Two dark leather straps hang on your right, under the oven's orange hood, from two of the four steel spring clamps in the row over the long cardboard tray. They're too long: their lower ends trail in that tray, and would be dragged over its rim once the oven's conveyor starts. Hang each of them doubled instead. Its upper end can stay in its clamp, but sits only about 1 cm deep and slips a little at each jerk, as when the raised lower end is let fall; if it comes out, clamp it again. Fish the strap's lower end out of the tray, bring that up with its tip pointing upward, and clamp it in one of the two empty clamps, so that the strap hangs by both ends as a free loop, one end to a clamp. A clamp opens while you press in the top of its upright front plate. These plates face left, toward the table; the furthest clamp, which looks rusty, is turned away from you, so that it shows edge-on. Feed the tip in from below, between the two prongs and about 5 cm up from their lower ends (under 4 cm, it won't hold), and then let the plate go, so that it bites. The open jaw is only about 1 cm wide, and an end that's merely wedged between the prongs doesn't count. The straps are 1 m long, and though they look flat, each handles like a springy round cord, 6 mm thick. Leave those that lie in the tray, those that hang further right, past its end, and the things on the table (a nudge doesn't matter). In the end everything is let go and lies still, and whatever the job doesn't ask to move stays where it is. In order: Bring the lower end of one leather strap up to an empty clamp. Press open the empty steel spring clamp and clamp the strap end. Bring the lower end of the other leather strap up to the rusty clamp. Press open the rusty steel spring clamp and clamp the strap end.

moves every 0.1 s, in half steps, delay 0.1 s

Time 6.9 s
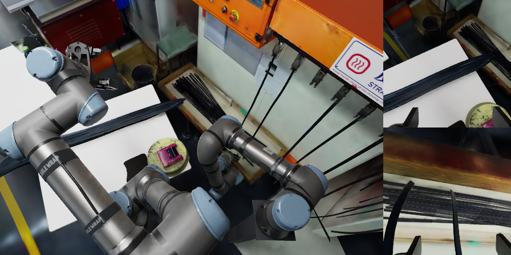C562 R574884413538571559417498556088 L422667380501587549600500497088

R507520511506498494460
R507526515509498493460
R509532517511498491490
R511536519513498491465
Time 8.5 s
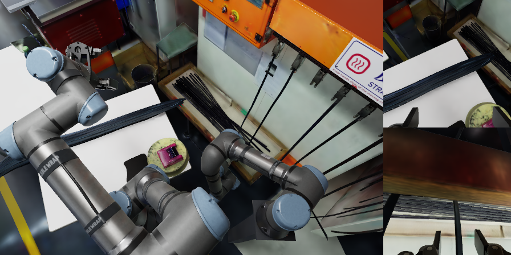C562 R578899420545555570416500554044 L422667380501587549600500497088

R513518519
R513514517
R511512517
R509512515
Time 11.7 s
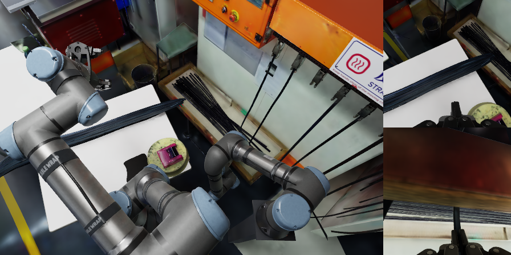C562 R582902424546554570416501554006 L422667380501587549600500497000

R494488502
R494488504
R494490504
R494490504
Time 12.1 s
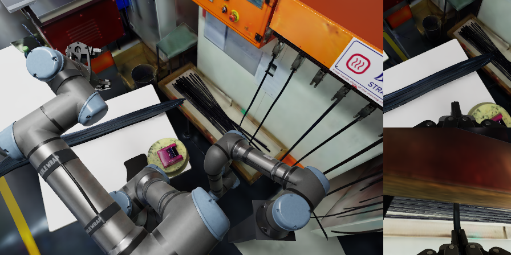C562 R581901424546554570416501554006 L422667380501587549600500497000

R496490502
R496488502
R496488502
R496488504
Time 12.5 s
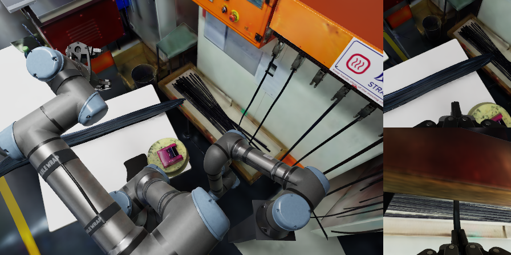C562 R581900424546554570416501554006 L422667380501587549600500497000

R496490504
R496492504
R496494504
R496496502
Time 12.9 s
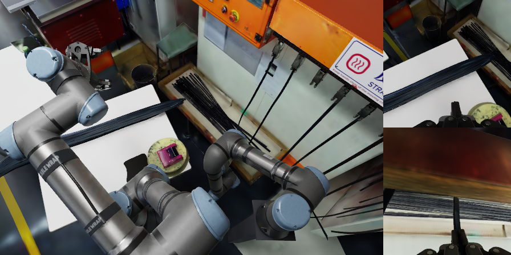C562 R581899424546554570416501554006 L422667380501587549600500497000

R496496502
hold
hold
hold
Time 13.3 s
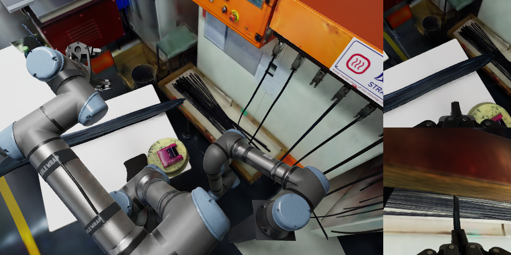C562 R581899424546554571416500554006 L422667380501587549600500497000

R495496508504500504495
R480480527511504515495
R458454557522508532495
R431418596537512553495
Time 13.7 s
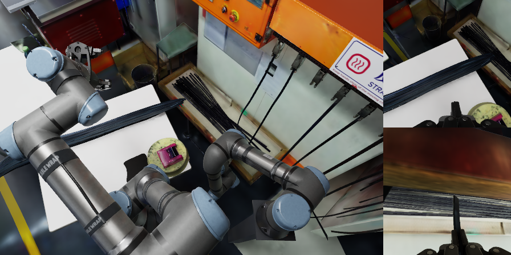C562 R579897426544554572416496555006 L422667380501587549600500497000

R409374636553516574495
R390324671570520595495
R412350640557516578495
R409306658568516591495
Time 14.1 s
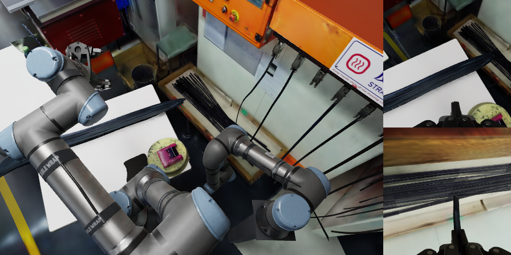C562 R569884440535550579425464556006 L422667380501587549600500497000

R412258670579514604495
R433296636566512585495
R438238650579510600495
R461300608559506574495
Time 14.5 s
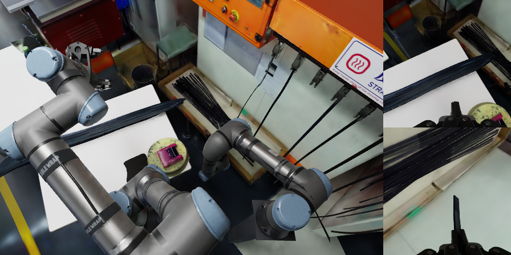C562 R559860459524536590450425543006 L422667380501587549600500497000

R466238618576504591495
R478296587557502570495
R488226593576500589495
R495286568560498568495
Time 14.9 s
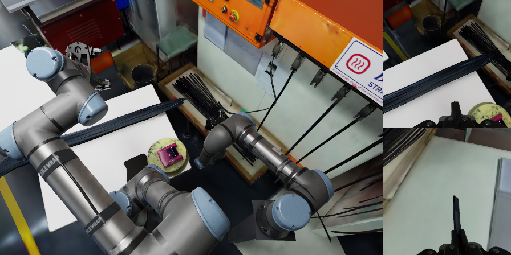C562 R554832473517516597482404519006 L422667380501587549600500497000

R511216567580496586495
R513280547562496564495
R531216540583492582495
R528282526564492560495
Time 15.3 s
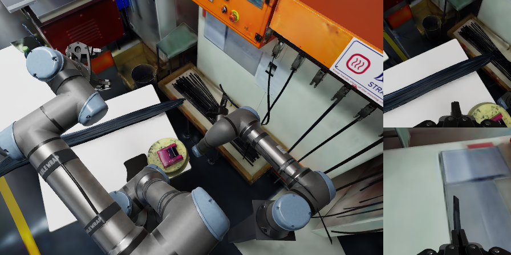C562 R554802481514492599514401490006 L422667380501587549600500497000

R547226511583488576495
R540290503564490556495
R561242484582484568495
R579214461595480573495
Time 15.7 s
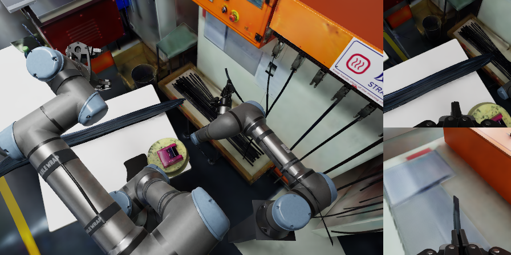C562 R558772483517467593542417463006 L422667380501587549600500497000

R569268465580484558495
R580256443590480560495
R587266428592480556495
R592274412597478555495
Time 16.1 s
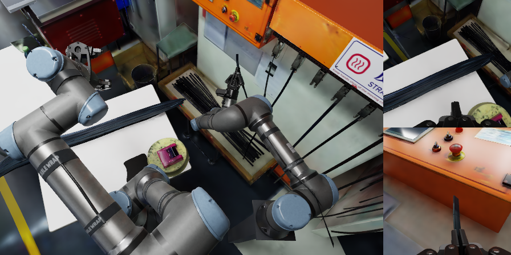C562 R567742479523441577564449442006 L422667380501587549600500497000

R590296408591480548495
R578334413580482537495
R559380432560486526495
R539424455539492517495
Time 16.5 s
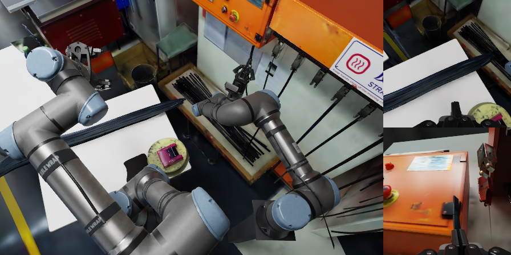C562 R577717469532422554576487436006 L422667380501587549600500497000

R522456473523496510495
R513478487512498505495
R507488492
R504494496
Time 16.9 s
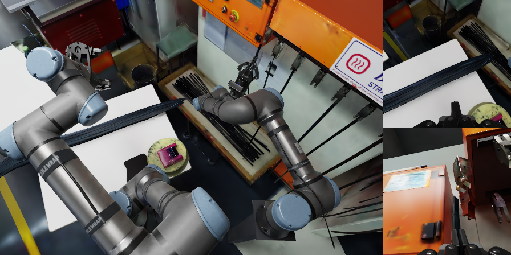C562 R581710464535418544578500437006 L422667380501587549600500497000

R502496498
hold
hold
hold
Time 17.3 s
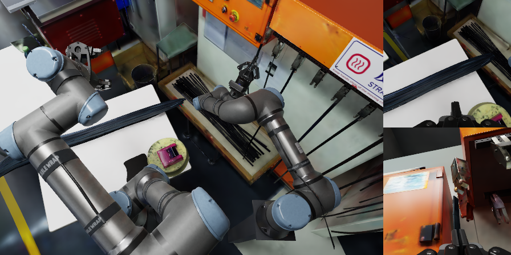C562 R581709464535417544578500438006 L422667380501587549600500498000

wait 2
L500498504
L501490518504498498500
L503478538506498494500
L505462567511496489500
L511448597517494483500
L520434626522494477500
L532424655524492472500
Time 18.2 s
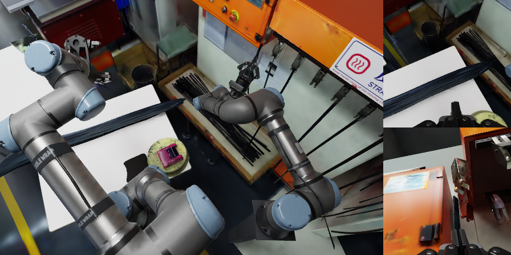C562 R581709464535417544578500437006 L423662389505584553600495499000

L546416680526494466500
L565410701527494460500
L587408718527496452500
L612410732526498446500
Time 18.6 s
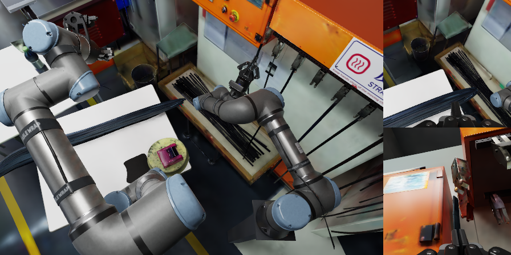C562 R581709464535417544578500437006 L427653408513578561598483501000

L594434681519500455500
L616438684517504451500
L640446688516506447500
L677450702512510439500
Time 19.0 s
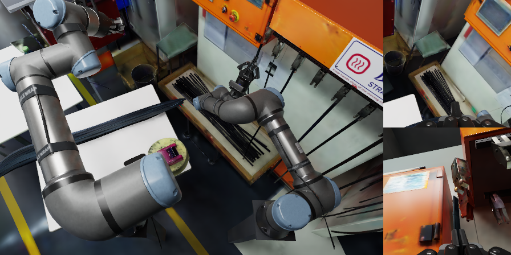C562 R581709464535417544578500437006 L439644432528567568593463499000

L650462659509510451500
L678472658506514444500
L704482652500518440500
L668490618499516452500
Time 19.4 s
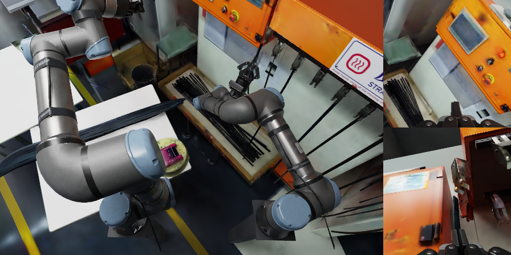C562 R581709464535417544578500437006 L459639454545556570582443493000

L701498616496520448500
L727512608490524445500
L687512581491520455500
L718526573487526451500
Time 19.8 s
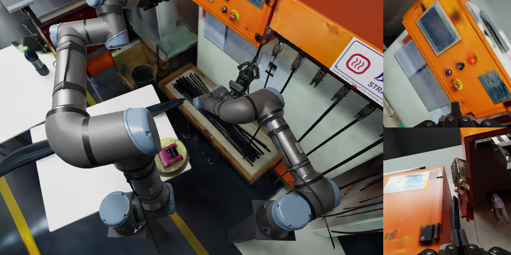C562 R581709464535417544578500437006 L486638470564543564564424488000

L739538558481530449500
L770554544478536446500
L717548529481530459500
L726558509477532458500
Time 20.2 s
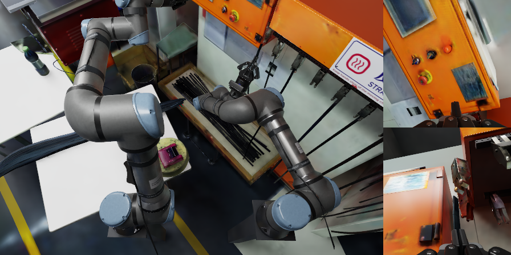C562 R581709464535417544578500437006 L510642477577534554547413487000

L725568491475534462500
L736580474473536462500
L737588460470538464500
L724592447470538468500
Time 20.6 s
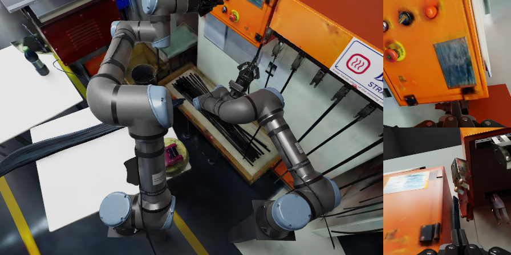C562 R581709464535417544578500437006 L537649477588525540531405491000

L701588439472536472500
L669580439475532478500
L634566447481526485500
L595550458485518489500
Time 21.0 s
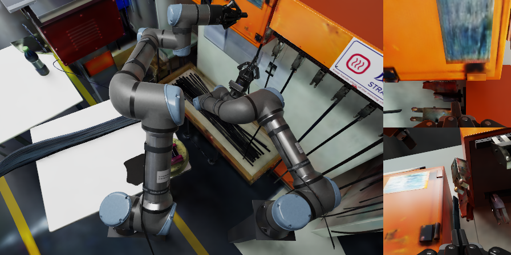C562 R581709464535417544578500437006 L562660471596517523518402498000

L560534472490512493500
L535520484494506496500
L519512491
L510506497
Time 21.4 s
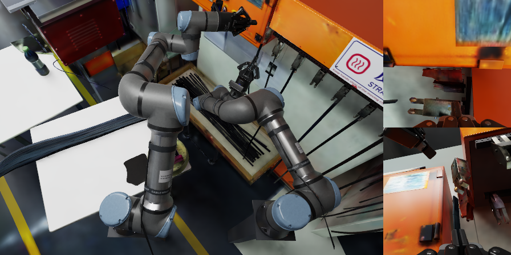C562 R581709464535417544578500437006 L571664467597514517514401502000

L506504498
hold
hold
hold
